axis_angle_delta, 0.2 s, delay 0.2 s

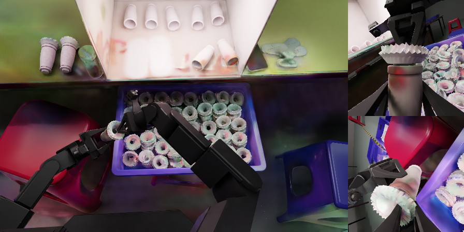R 429 -37 -39, -6 76 -65, 35 -59 -73, 17. L 427 7 -69, 46 -88 10, -79 -46 -42, 46. Camera 107 -176 750, 42 -5 -91, -5 -100 3

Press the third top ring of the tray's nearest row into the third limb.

right position: 0.2 0.3 -0.5; rotation: 0.23 -0.51 0.83 3.2; gripper: 0.0
left position: 0.0 0.0 0.3; rotation: -0.41 -0.53 -0.74 1.6; gripper: 0.1
